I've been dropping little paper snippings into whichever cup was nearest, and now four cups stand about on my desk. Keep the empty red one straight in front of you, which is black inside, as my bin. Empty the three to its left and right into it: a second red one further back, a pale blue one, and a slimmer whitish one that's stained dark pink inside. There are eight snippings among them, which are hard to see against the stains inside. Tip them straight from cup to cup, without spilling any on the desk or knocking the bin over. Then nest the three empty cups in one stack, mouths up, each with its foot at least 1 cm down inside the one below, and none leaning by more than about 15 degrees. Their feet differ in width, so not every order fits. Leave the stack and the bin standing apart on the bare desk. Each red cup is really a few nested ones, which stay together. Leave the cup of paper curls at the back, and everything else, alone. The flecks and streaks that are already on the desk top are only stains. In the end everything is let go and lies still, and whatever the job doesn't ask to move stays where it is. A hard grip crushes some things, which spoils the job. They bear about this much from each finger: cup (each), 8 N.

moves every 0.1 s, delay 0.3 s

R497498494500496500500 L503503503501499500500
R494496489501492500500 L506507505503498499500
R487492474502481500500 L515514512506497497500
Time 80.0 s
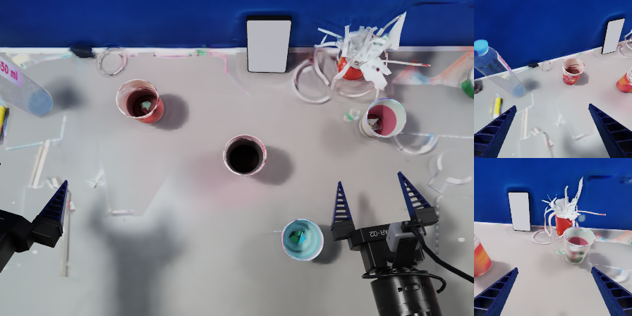C583 R560690266485528595599502515104e579640138 L428659266524558578596500471103e406634150

R481490462502472500500 L520522517508496497500
R478494451501465500500 L529530522511498496500
R474498446501461501500 L532534525513499495500
R478507450502464500500 L533538526512504495500
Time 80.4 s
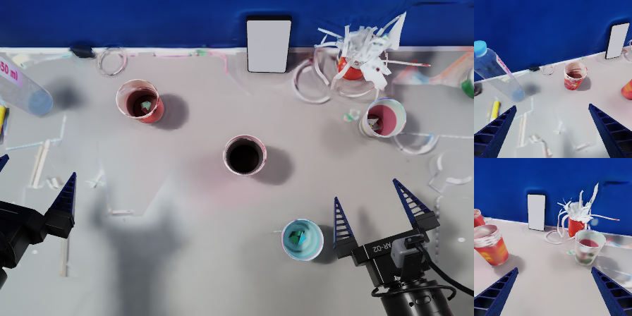C583 R556687259467525591594501534104e594632140 L431663270521552583597501475103e413639150

R481513455502468500500 L533538526512508495500
R488514469500478500500 L527536523510510496500
R494512483500487500500 L524533519508511497500
R496506492500494500500 L515523513506509499500
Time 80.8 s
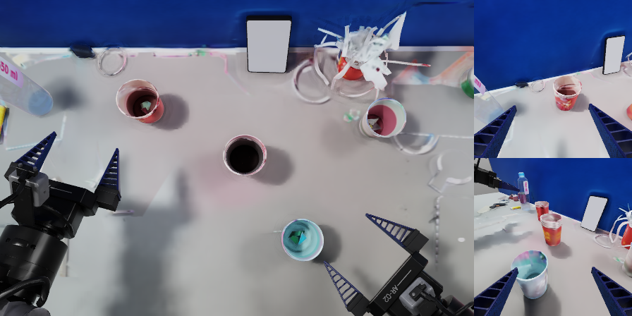C583 R546686238425521563564500577104e618616155 L444675281526533591596500473103e421645153

R500503498 L509518506503506500500
L507509502501504500500
L503504500
hold
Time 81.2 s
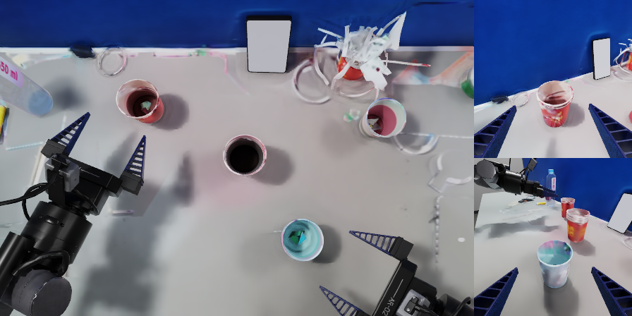C583 R543690231416521549550500586104e621616163 L451685289538521590592500461103e403639169

hold
hold
hold
R497504502500500500482
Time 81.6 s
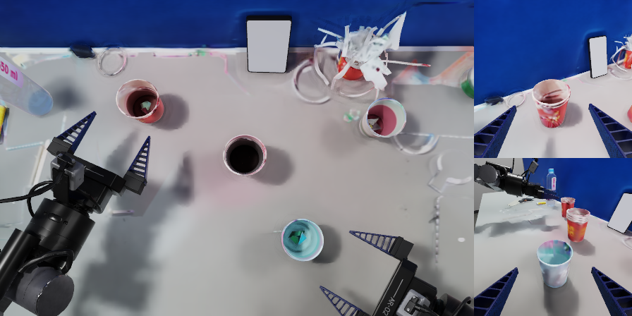C583 R543690231416521549550500586104e621616163 L453687289541520589591500458103e400637174

R494507504500500500482
R486515509500500500490
R480522512
R478521514
R479518513
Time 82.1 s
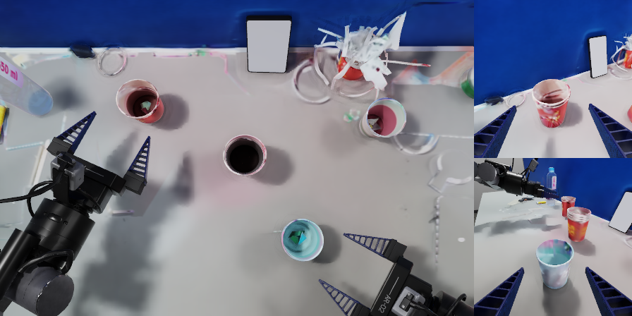C583 R541692232415522549550500587087e620619164 L453687289541520589591500458103e400637174

R481512512
R483508510
R489504507
R493502504
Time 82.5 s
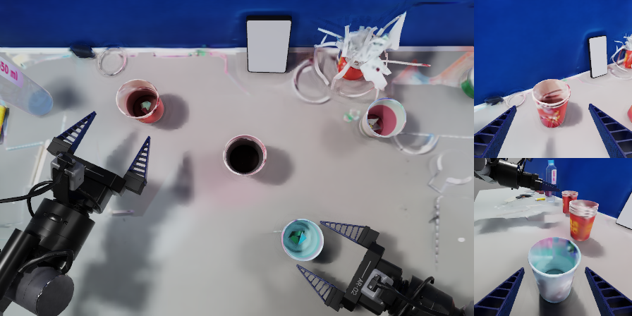C583 R533700237415522549550500587086e615628168 L453687289541520589591500458103e400637174

R497502502
R498501501
hold
hold
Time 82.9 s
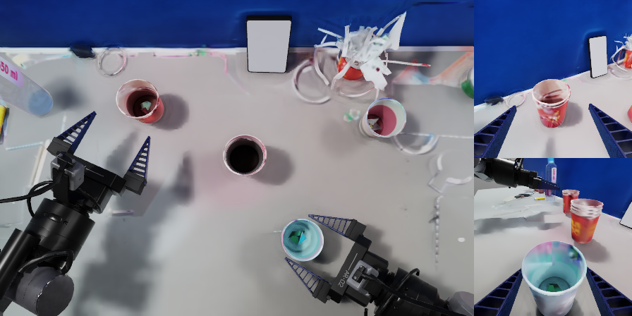C583 R529702239415522549550500587086e613631170 L453687289541520589591500458103e400637174

hold
R500500500500500501482
R500500500500500500482
R500500500500500500490
hold
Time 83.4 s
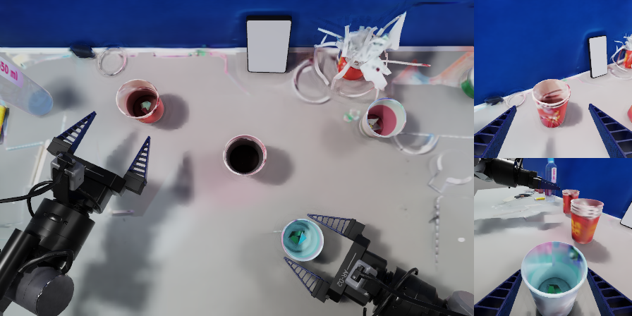C583 R529702240415521549550500587082e613631170 L453687289541520589591500458103e400637174

hold
hold
hold
R500498500
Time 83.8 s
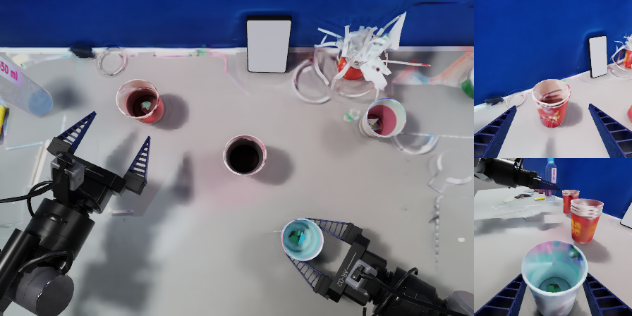C583 R528702240415521549550500587070e613631170 L453687289541520589591500458103e400637174

R500495500
R498486501499501501500
R497479502
R491469508493503505500
R486462513488505508500
R477455520484506512500
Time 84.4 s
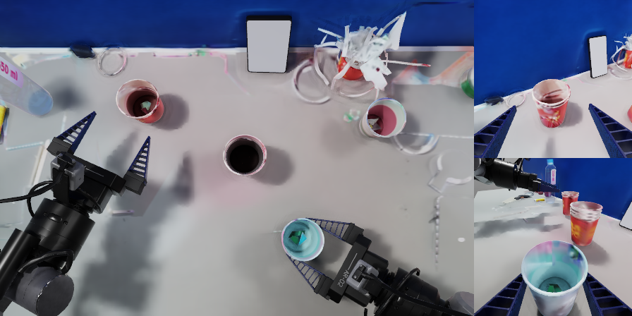C583 R528699240416522549550501586070e614629170 L453687289541520589591500458103e400637174

R471453525480508514500
R472458523481507514500
R475463519483506513500
R484476513489504508500
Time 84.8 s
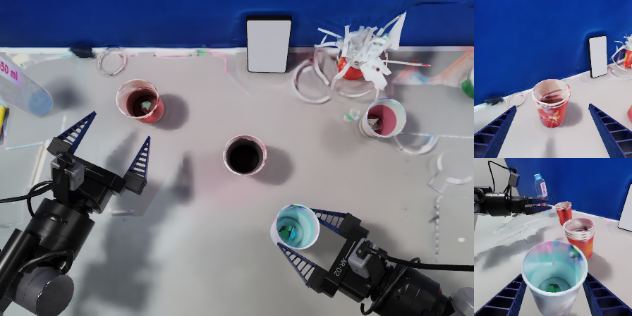C583 R522684247418522552557526578070e618624173 L453687289541520589591500458103e400637174

R488483508494502505500
R495493504497501502500
R497495502
R499498500
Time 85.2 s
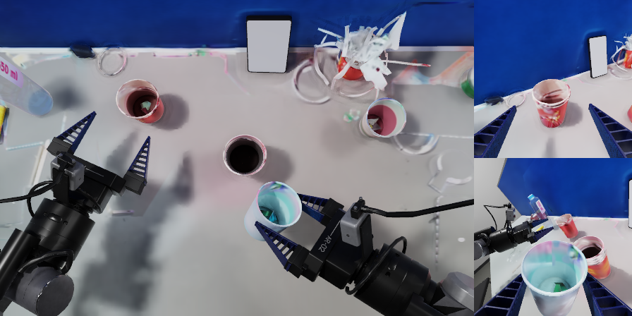C583 R514673253419522554557550565070e619623179 L453687289541520589591500458103e400637174

R499498500
R499498500
hold
hold
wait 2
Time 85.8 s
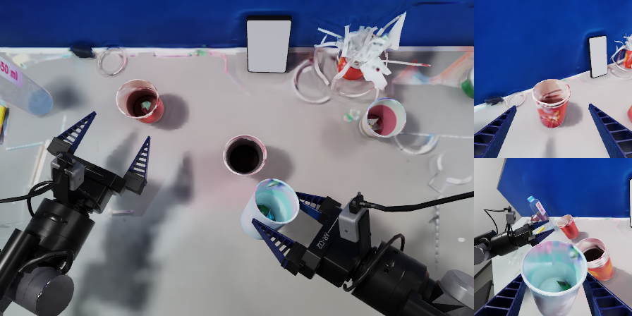C583 R513671254419522554557552564070e619624180 L453687289541520589591500458103e400637174

R498500502497501502500
R496501504494502504500
R490502510488504509500
R486504515482507513500
R482504519477508516500
R479505521474509519500
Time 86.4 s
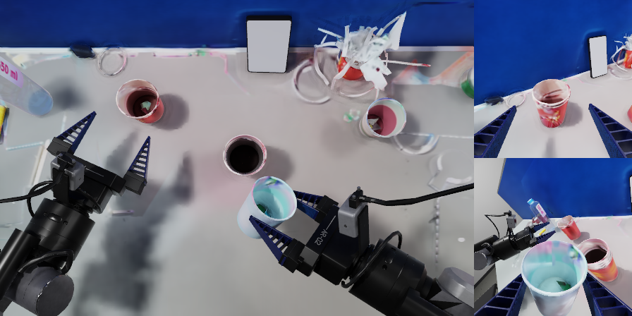C583 R512671255419521555555559559070e618625182 L453687289541520589591500458103e400637174

R479505522474510519500
R479506521473510519500
R485505520473509520500
R490504519474509521500
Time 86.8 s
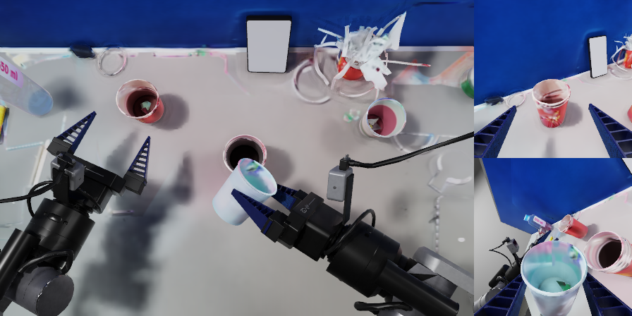C583 R504672263421520558541587526070e612632188 L453687289541520589591500458103e400637174

R498507515474508520500
R503507511474507520500
R509507510474507519500
R510506509474507520500
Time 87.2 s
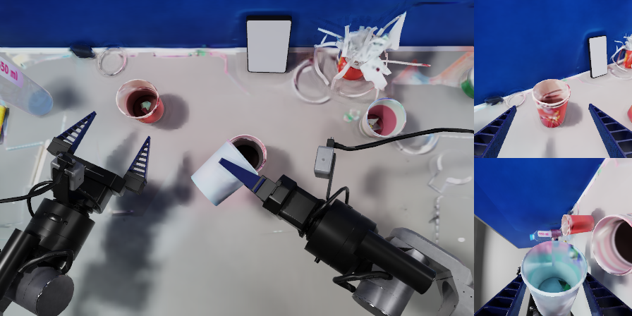C583 R498673270422520560513598483070e606637193 L453687289541520589591500458103e400637174

R510505508477506518500
R509505506480505515500
R506503504486504510500
R504503503492502506500
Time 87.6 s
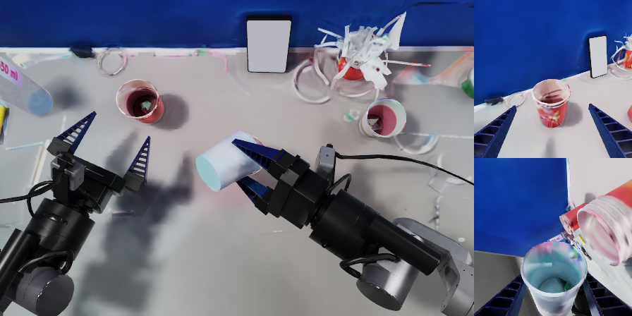C583 R501674275422520560480583447070e607633200 L453687289541520589591500458103e400637174

R503502502496501503500
R502502501
hold
hold
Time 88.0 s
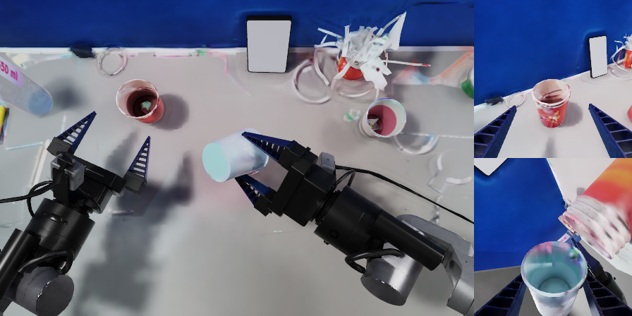C583 R502675276422520560467568434070e608630204 L453687289541520589591500458103e400637174

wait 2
R499500499503499497500
R498499498506498495500
R495496495514496490500
R493495493520495485500
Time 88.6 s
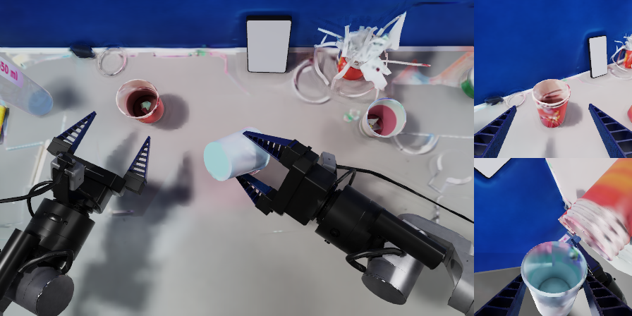C583 R503675276423521560468568435070e608630204 L453687289541520589591500458103e400637174

R493493488525493481500
R493492484529492478500
R495494480530491477500
R497496476530490477500
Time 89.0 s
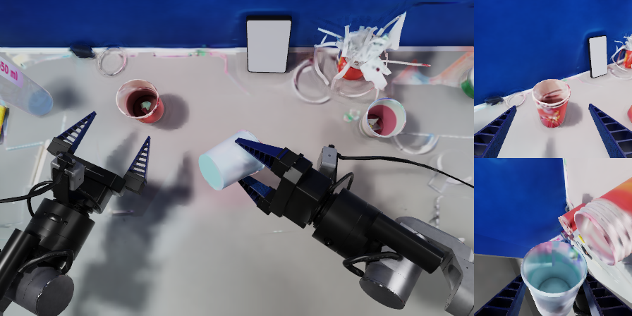C583 R501674274422521560486587452070e608632200 L453687289541520589591500458103e400637174

R498501475531490477500
R498505474531490478500
R498512474530490478500
R498516473530490478500
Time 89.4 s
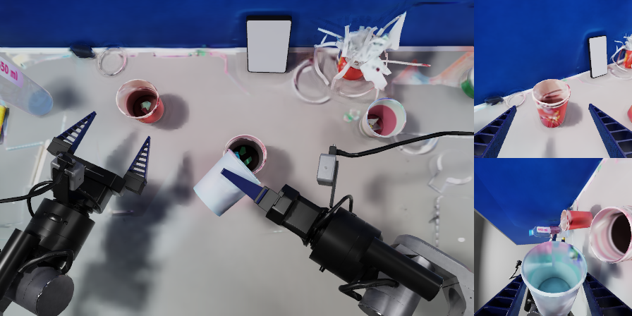C583 R499673265421521558524597497070e608636190 L453687289541520589591500458103e400637174

R498521472530490478500
R497522472531490478500
R498524473531490478500
R499525473530490479500
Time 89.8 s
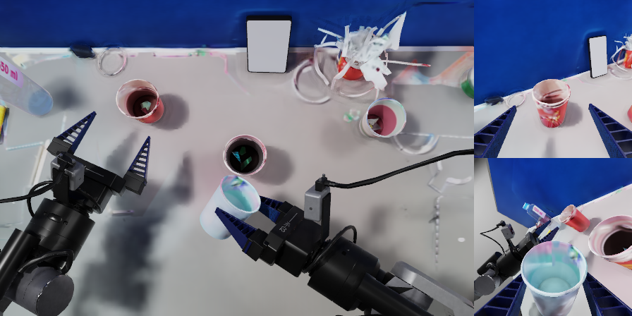C583 R498678254420521556550574545070e608637182 L453687289541520589591500458103e400637174

R499527476527491482500
R499530479523492484500
R500531485515495489500
R500530491509498493500
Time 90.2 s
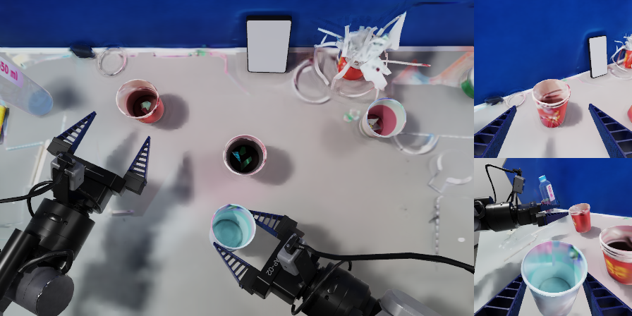C583 R498687244418520553557526578070e605640173 L453687289541520589591500458103e400637174

R501524496504499496500
R502518499
R501511500
R500505500
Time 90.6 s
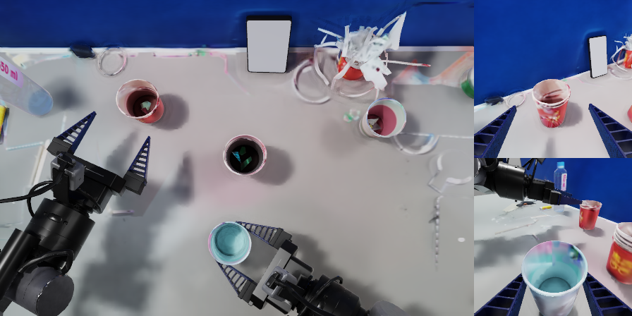C583 R497696239417520552553501585070e600643167 L453687289541520589591500458103e400637174

R500502500
hold
hold
hold
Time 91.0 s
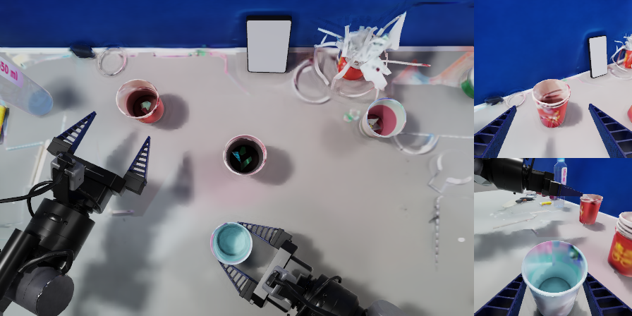C583 R498701238417521552553501585070e598644167 L453687289541520589591500458103e400637174

R499501500500500500534
R499500501500500500534
R504499498500500500521
R508498495
R519494487
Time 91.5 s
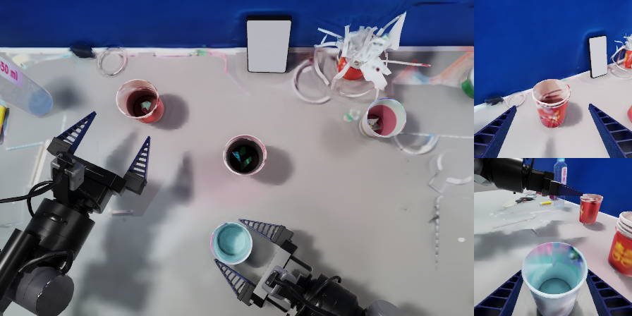C583 R497701238417521552553501585091e598644167 L453687289541520589591500458103e400637174

R528490482
R538490485
R543488491500502501500
R549489508500504500500
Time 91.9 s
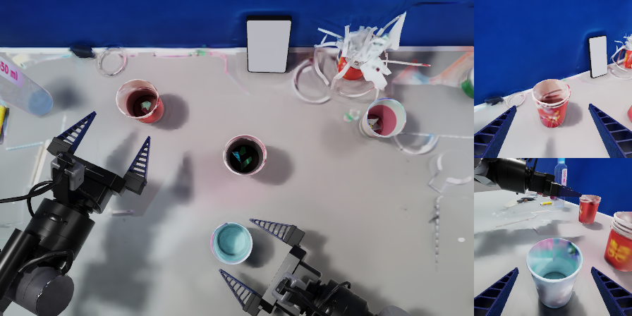C583 R503700235417521552553500585103e602640165 L453687289541520589591500458103e400637174

R551490521499505500500
R552488534500505500500
R552490539501506500500
R552490543501506499500
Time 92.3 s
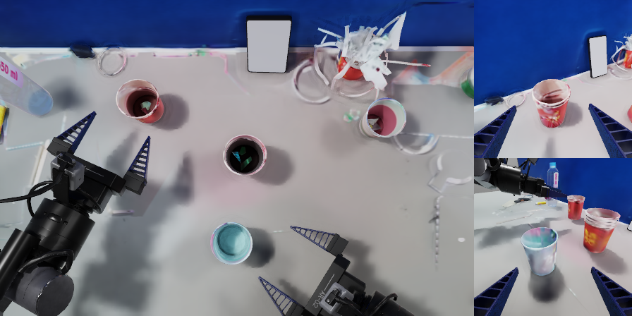C583 R521696235419521554556501583103e611631161 L453687289541520589591500458103e400637174

R552490543500506499500
R553489544501506499500
R553489543501507499500
R553493543500507499500
